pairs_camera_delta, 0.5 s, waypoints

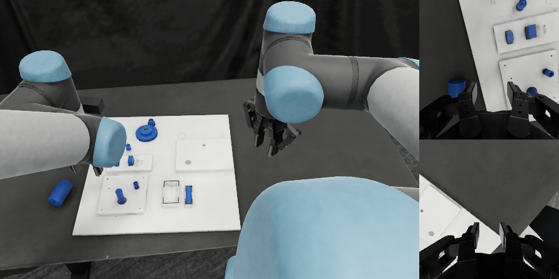R 121 9 738, -1 68 74, 67 55 -50, 30. L -289 67 809, 0 67 74, 99 12 -10, 44. Camera 726, 0 -68 -74

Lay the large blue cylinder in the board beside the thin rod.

R: grip=+1 | L: position x=-78 y=+19 z=-15 rotation rx=-0.1 ry=+2.8 rz=+3.1 grip=+1
